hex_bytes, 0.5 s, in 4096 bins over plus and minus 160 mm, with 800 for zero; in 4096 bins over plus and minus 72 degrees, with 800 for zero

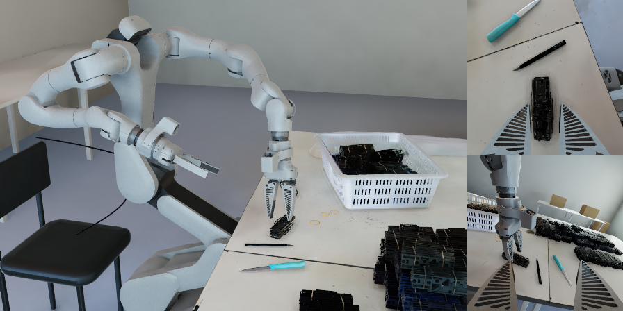R -71 612 1531, 89 34 -31, -22 -29 -93, 119. L 147 776 1574, 1 97 -24, -86 13 49, 56. Camera 824, 0 34 94, 100 0 0

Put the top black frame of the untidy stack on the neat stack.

80080080080080080002223F9DF60A7FF7E965B857
